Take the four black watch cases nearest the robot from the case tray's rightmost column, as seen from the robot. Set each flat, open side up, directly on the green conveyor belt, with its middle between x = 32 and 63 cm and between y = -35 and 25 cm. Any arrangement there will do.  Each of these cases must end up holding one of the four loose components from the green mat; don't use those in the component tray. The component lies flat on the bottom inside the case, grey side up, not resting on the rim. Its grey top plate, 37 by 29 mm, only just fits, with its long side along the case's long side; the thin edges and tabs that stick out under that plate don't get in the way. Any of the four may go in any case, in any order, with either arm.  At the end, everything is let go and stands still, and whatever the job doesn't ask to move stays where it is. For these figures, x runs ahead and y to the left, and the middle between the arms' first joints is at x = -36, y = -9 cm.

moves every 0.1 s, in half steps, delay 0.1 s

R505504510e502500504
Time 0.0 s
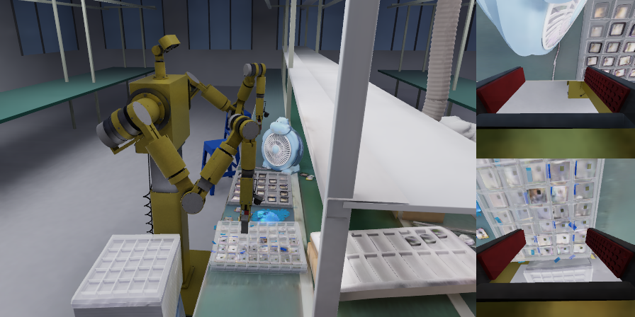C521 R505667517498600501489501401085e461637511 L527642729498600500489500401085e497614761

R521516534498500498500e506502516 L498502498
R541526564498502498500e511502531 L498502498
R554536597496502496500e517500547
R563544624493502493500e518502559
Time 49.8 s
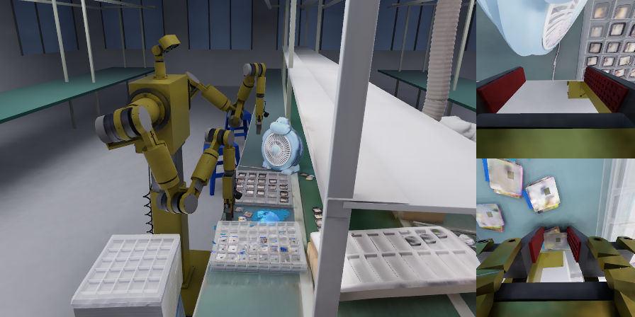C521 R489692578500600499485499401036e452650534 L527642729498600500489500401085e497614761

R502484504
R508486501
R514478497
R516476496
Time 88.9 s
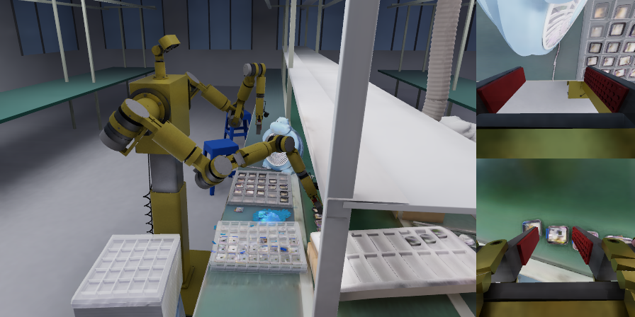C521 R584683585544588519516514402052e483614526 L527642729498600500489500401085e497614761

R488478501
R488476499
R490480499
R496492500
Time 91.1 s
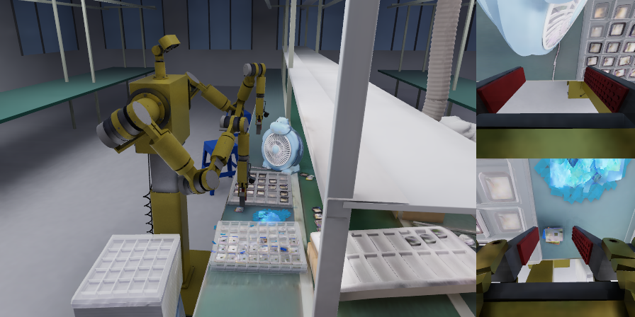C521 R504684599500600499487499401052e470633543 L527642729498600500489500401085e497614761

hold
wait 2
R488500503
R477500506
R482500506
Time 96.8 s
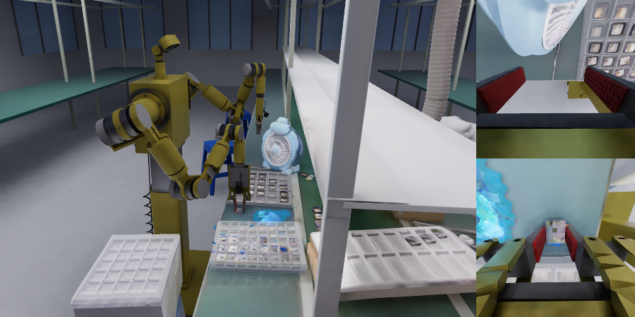C521 R500693599501600500401501511033e462642545 L527642729498600500489500401085e497614761

hold
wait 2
R500488502
R500476502
R502482502
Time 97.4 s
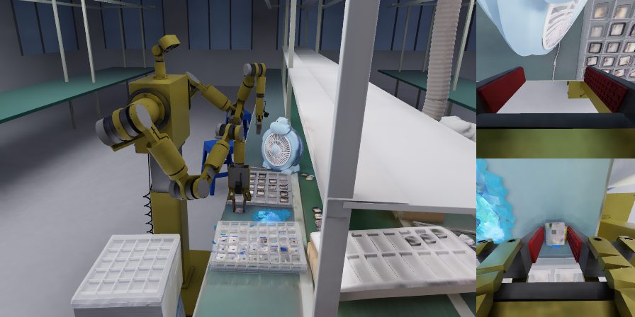C521 R500692598500600499401500511037e462641545 L527642729498600500489500401085e497614761

R510486501502500500511
R518484498500500500511e521482492
R514486497500500500509e521482492
R508492497500454500500
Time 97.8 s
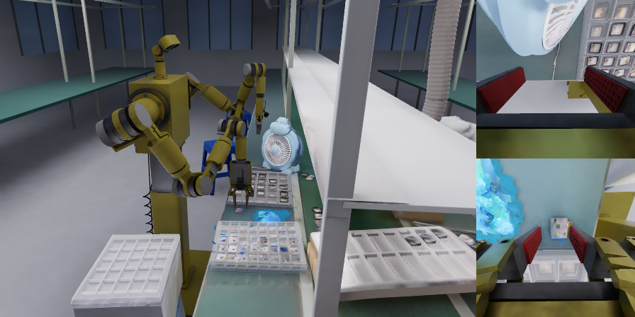C521 R502688599500600500401500511045e465638545 L527642729498600500489500401085e497614761

R502498500500410500500
R504500496500404498500
R504500496500402500500
R504500496498402500500e513484487
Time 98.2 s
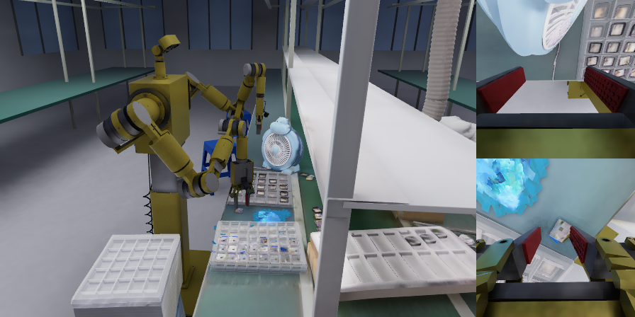C521 R502687599500600501414500448046e471633539 L527642729498600500489500401085e497614761

R504498496498404498500e506494495
R498500500500404500500
R500500500500404500500
R504500496500448498500e502500498
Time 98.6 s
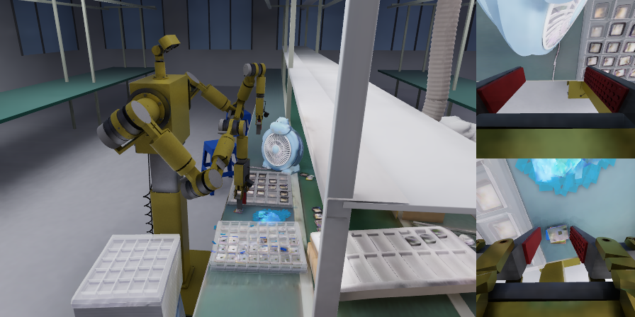C521 R502687599500600500476500403046e474630536 L527642729498600500489500401085e497614761

R502500496500492500500e489514509
R496500502
hold
hold
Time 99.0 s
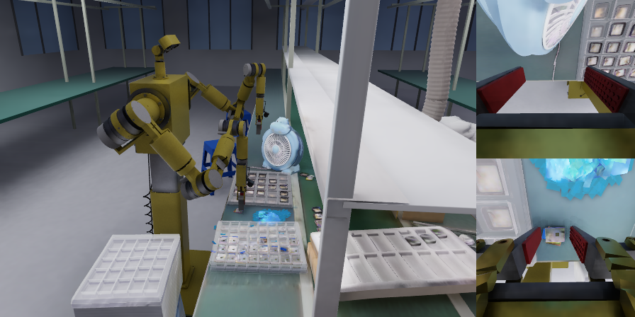C521 R502688598500600500490500401046e474630535 L527642729498600500489500401085e497614761

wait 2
R500508500
R500516500
R500518498e476528516
R500516498e470534523
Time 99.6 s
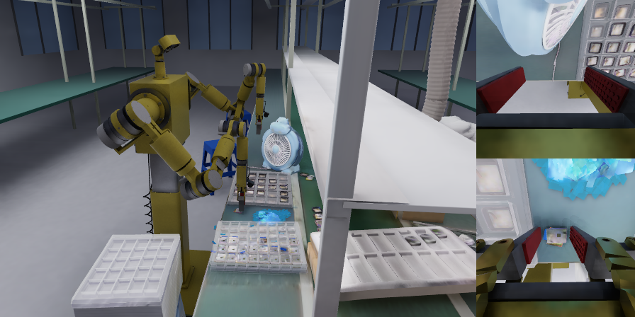C521 R503689598500600500490500401046e473630536 L527642729498600500489500401085e497614761

R494512505
R498508502
R500508500
R500508500e481518516
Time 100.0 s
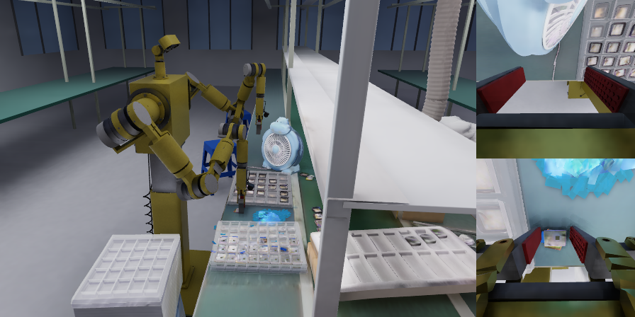C521 R502692598500600500490500401046e469635538 L527642729498600500489500401085e497614761

R500506500e480520518
R496506504
R498506500
R500504498
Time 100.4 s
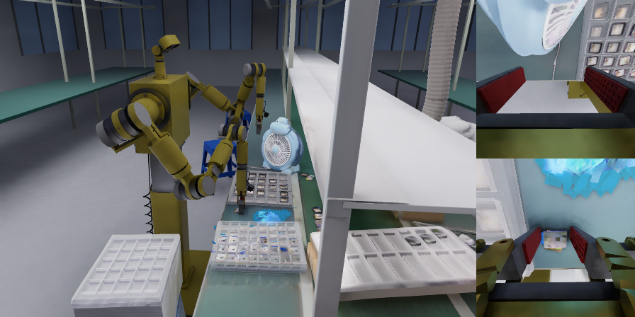C521 R502693598500600500490500401046e467637540 L527642729498600500489500401085e497614761

R500502500500502500486
R500500500500502500486e491508509
R500500500500500500488e493506509
R500500500
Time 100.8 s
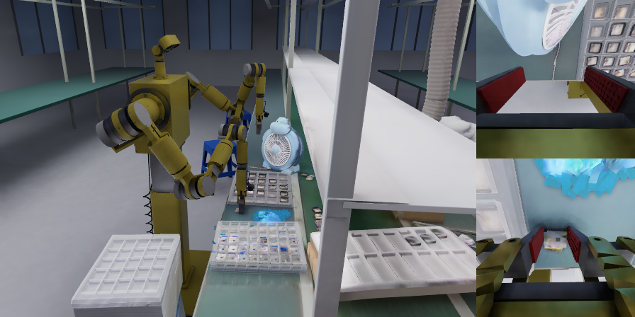C521 R503693598500600500489500401036e467637541 L527642729498600500489500401085e497614761

R500500500
R498510502
R498504500500500500506
hold
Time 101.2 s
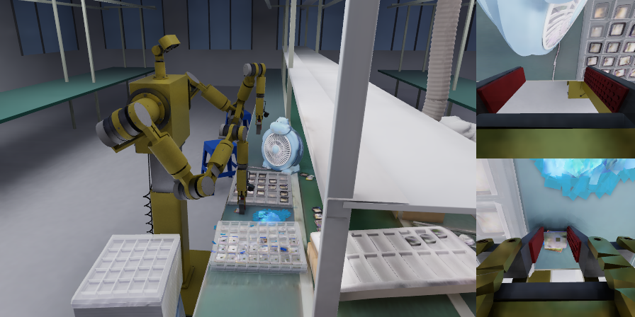C521 R503693598500600500489500401036e466638541 L527642729498600500489500401085e497614761

R500498500
hold
R500486502
R498476504
R499476506
R506478503e504494516
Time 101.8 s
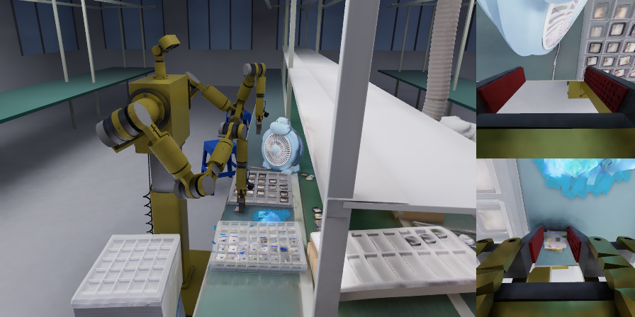C521 R502691598500600499489499401036e467637542 L527642729498600500489500401085e497614761

R514476501e507490513
R514474503
R514476501
R514476501
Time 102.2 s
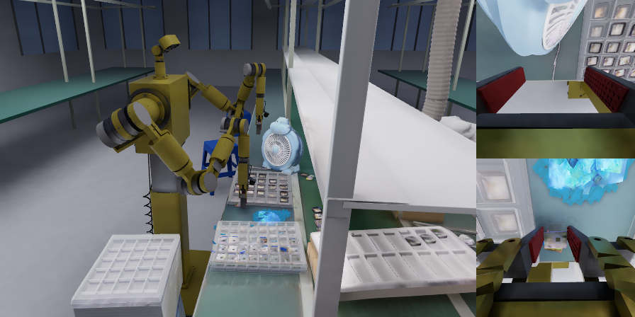C521 R505685598500600500489500401036e469635544 L527642729498600500489500401085e497614761

R516474500
R516474500
R514478501
R514478501e520476494
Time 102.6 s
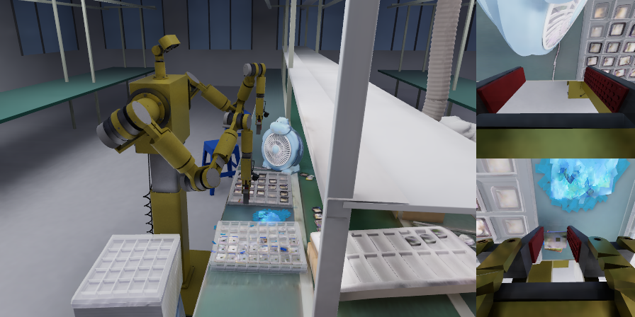C521 R507681598500600500489500401036e471631545 L527642729498600500489500401085e497614761

R514476501e523472492
R516476498
R516476500
R516474500
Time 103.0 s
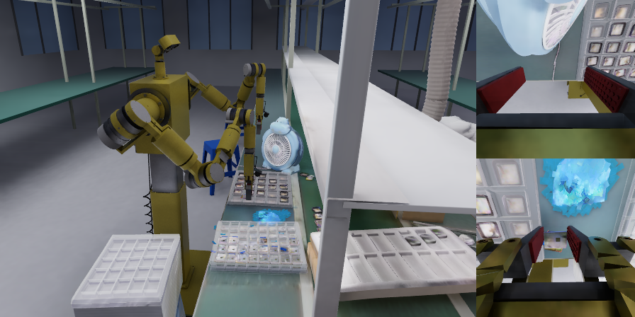C521 R511676599500600500489500401036e475626545 L527642729498600500489500401085e497614761

R514474501
R514474501e521470492
R514478501e521468488
R510488497
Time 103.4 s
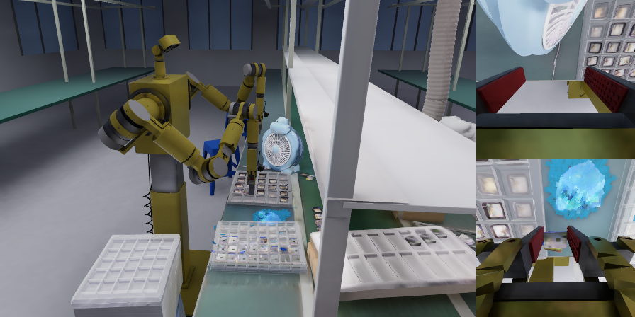C521 R513670600500600501489501401036e478621545 L527642729498600500489500401085e497614761

hold
hold
hold
R504502502e500498500
R517506512504498498500e502496500
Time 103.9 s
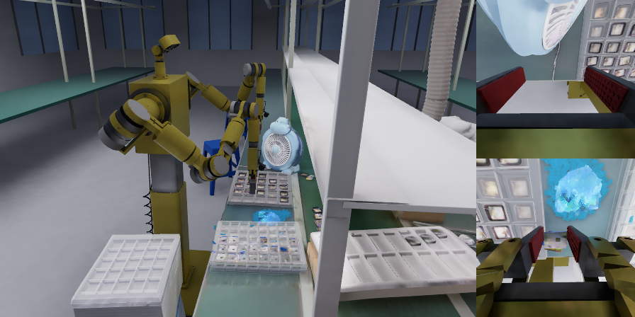C521 R514669599500600501489501401036e479620545 L527642729498600500489500401085e497614761

R534514523508494497500e506492497
R549520531510492495500e508486499
R564522536511492493500e510482499
R580526534511490491500e512478499
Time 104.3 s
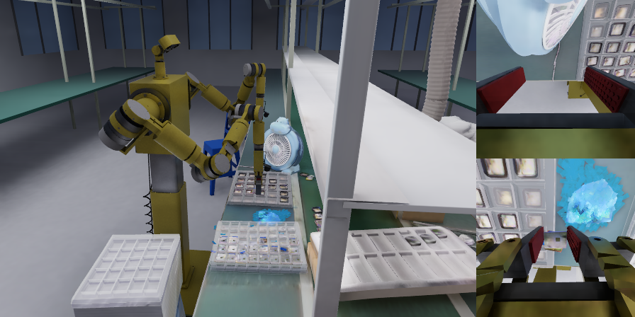C521 R523673606503600507495507400036e481617544 L527642729498600500489500401085e497614761

R596528531513488487500e512476499
R607528526512488483500e512476497
R616524515510490481500e512472497
R621520504510490479500e512472497
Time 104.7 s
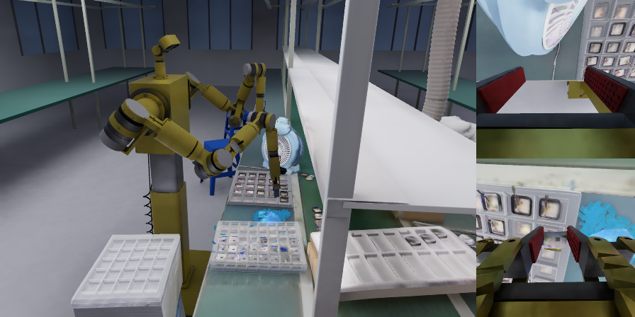C521 R545679613513597518506517402036e483612544 L527642729498600500489500401085e497614761

R622514492508490475500e512474497
R621510482505490473500e510474497
R616506472501490474500e510474499
R605500465500492476500e508474501
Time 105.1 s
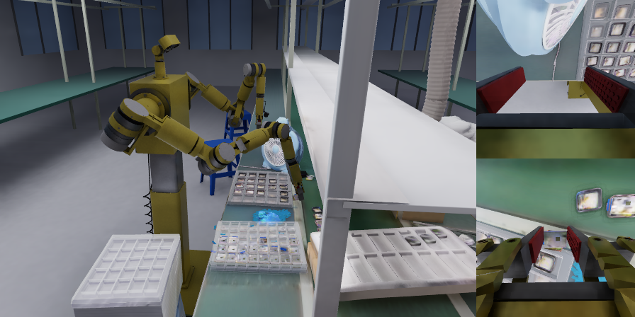C521 R572682611530592525518520404036e485607543 L527642729498600500489500401085e497614761

R591496465498494478500e508478501
R573494467498496482500e506482499
R552494475499496486500e504488500
R531496485499498492500e502494500
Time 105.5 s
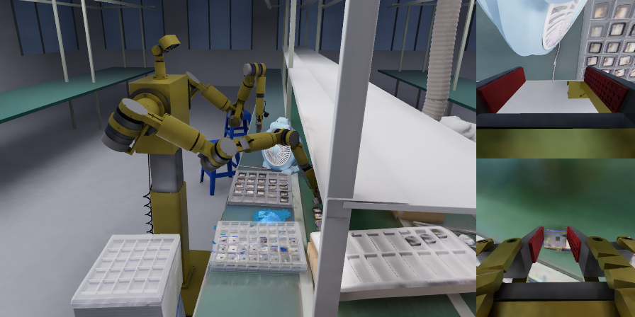C521 R590681604543586526526516405036e487603543 L527642729498600500489500401085e497614761

R509498493e500496502
hold
hold
hold
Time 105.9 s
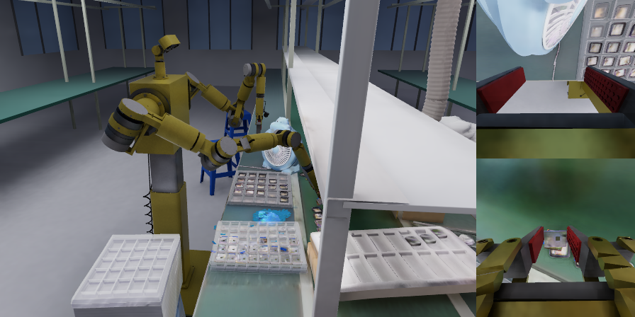C521 R593681603545586526527515405036e487602542 L527642729498600500489500401085e497614761

hold
R494512499e497512494
R483532496e492532481
R479538494e490536479
R487520495e495518488
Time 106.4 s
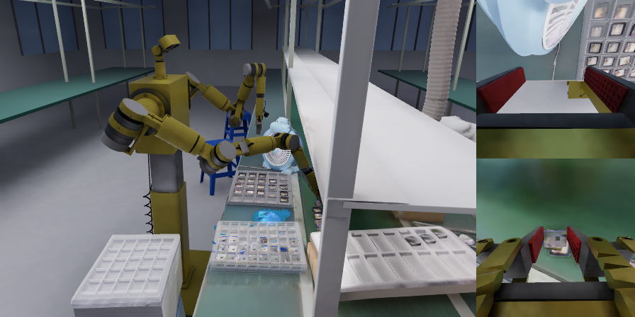C521 R591684603545585527526516405036e486605541 L527642729498600500489500401085e497614761

R496504498
hold
hold
hold
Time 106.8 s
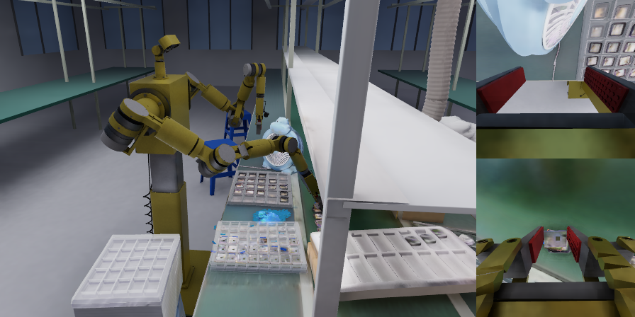C521 R590686602545585527527516405036e485608539 L527642729498600500489500401085e497614761

R498506498e500504500
R493514495e497510492
R493514495500498500500e497512490
R496508496e498506496
R498502500
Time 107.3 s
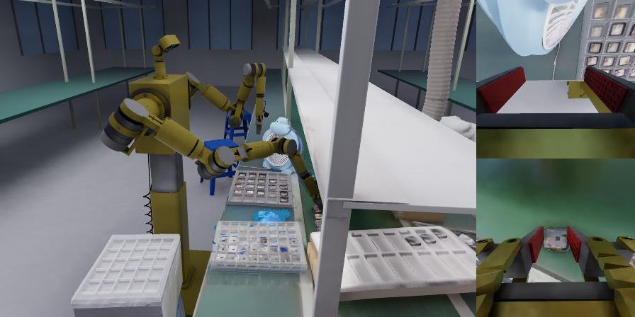C521 R589688601545585527527515405036e485609538 L527642729498600500489500401085e497614761

hold
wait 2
R498500496e500502496
R493504489e497510486
R493506487e496510484
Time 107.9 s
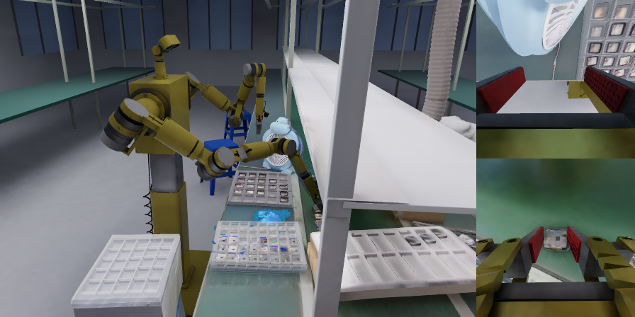C521 R589688601545585527527516405036e485610537 L527642729498600500489500401085e497614761

R497502494e499504492
hold
hold
hold
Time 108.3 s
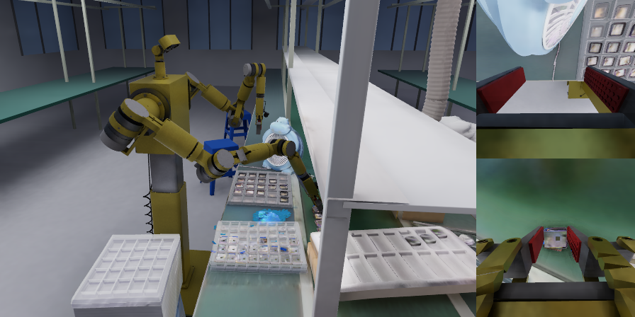C521 R588689599545585527527515405036e484611535 L527642729498600500489500401085e497614761

hold
R500500500498498500514
R500500500498498500511
R500500498500500500508
hold
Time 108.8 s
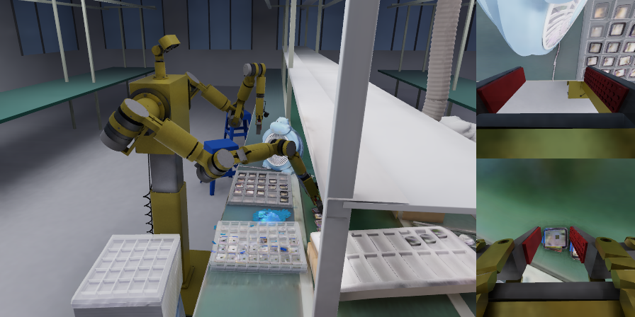C521 R588689599545585526528515405045e484611535 L527642729498600500489500401085e497614761

hold
hold
R500490500
R500480500
R496476498500500500509
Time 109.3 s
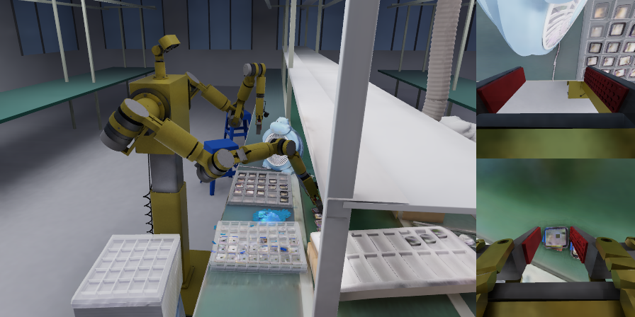C521 R588688599544586526528515405046e484611535 L527642729498600500489500401085e497614761

R490476497500500500509
R490476497500500498507e493516489
R494486499e492516499
hold
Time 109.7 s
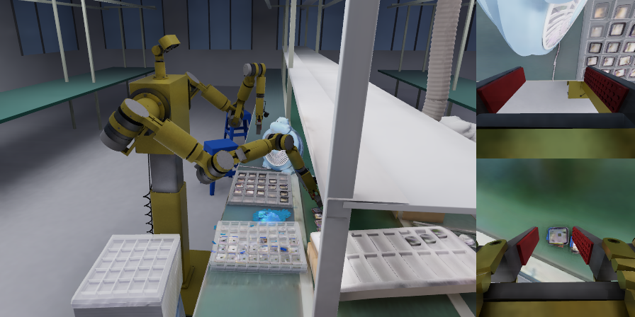C521 R586683599545585526529514405053e484612532 L527642729498600500489500401085e497614761

hold
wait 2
R494504499e498506500
R480514496496500500500e488526497
R461524490490500497500e474550497
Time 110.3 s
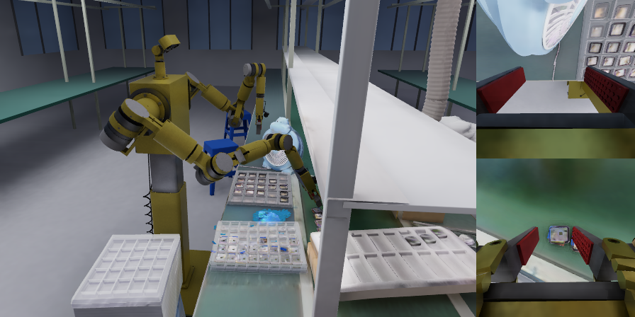C521 R584683599545586526529513405053e482615532 L527642729498600500489500401085e497614761

R448524483489504495500e459570492
R443520472489508493500e449580489
R444508461491512489500e441582490
R445498453495516488500e437576488
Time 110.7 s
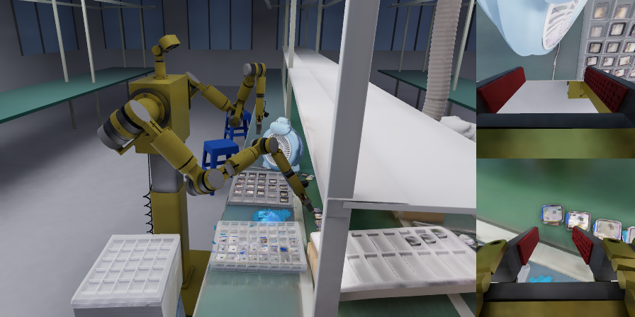C521 R574686593551585516524504403053e474628531 L527642729498600500489500401085e497614761

R451494449497518490500e441564490
R461490454499516492500e451548495
R475494470499512494500e468528497
R491500489e488510499
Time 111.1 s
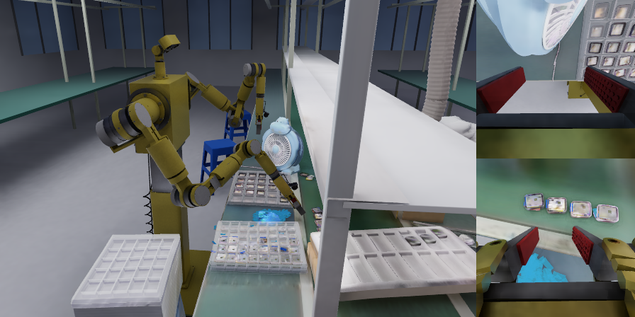C521 R565684583558581507512500401053e463641529 L527642729498600500489500401085e497614761

hold
hold
hold
hold
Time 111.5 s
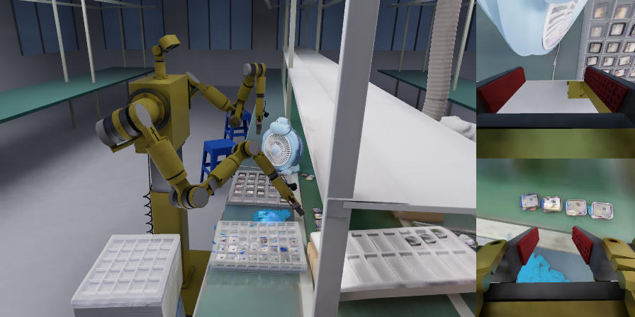C521 R565684582559581506510500400053e462642528 L527642729498600500489500401085e497614761

hold
hold
hold
hold
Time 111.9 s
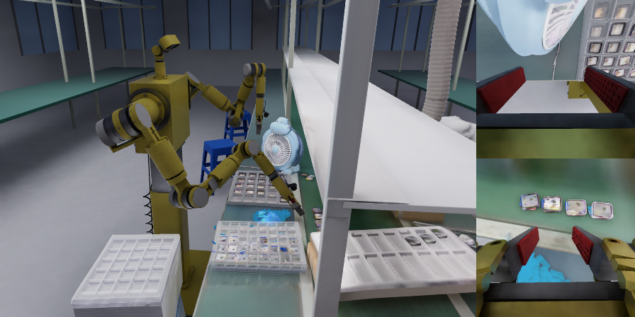C521 R565684582559581506510500400053e462642528 L527642729498600500489500401085e497614761

hold
hold
hold
hold
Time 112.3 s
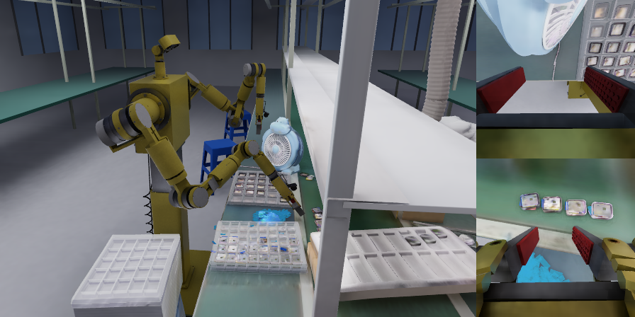C521 R565684582559581506510500400053e462642528 L527642729498600500489500401085e497614761

hold
hold
hold
hold
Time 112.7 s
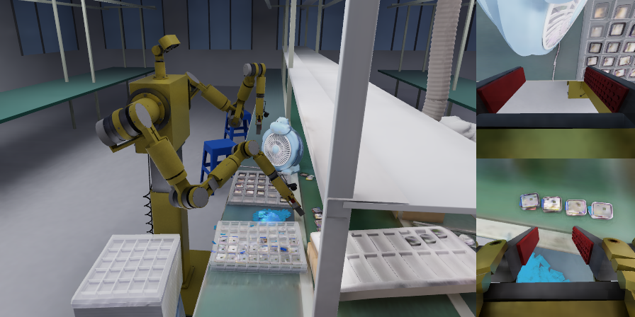C521 R565684582559581506510500400053e462642528 L527642729498600500489500401085e497614761

done
